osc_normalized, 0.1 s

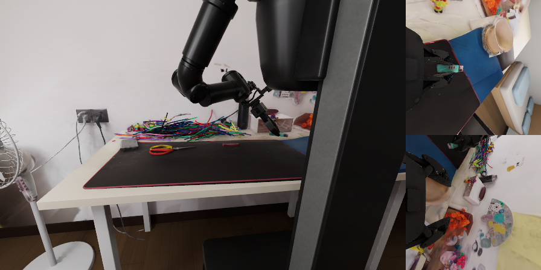R 274 -446 238, 75 29 -59, 39 -92 4, 92. L 228 -76 63, -36 -56 -74, -84 54 0, 24. Camera -512 370 291, 95 -12 -29, -13 -99 0

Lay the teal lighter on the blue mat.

[0.000, 0.000, 0.000, 0.000, 0.000, 0.000, -1.00, 0.014, -0.060, 0.003, -0.004, 0.001, 0.035, 1.00]
